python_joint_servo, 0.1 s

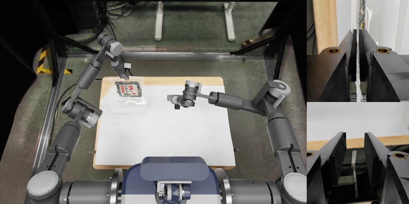R joints -18 84 13 -92 43 90 -99, 530 -60 169, 50 10 -86, 0 99 12, 21. L joints -149 -92 128 -69 -42 109 46, 621 198 227, 3 -17 -98, -100 0 -3, 2. Camera -47 39 1350, 42 1 -91, 0 -100 -1
right.servo_j([-0.319, 1.469, 0.220, -1.603, 0.747, 1.563, -1.725])
right.gripper.move(0.021)
left.servo_j([-2.592, -1.612, 2.235, -1.197, -0.725, 1.897, 0.807])
left.gripper.move(0.002)

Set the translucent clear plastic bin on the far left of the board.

right.gripper.move(0.022)
left.servo_j([-2.612, -1.622, 2.234, -1.142, -0.728, 1.882, 0.828])
left.gripper.move(0.000)
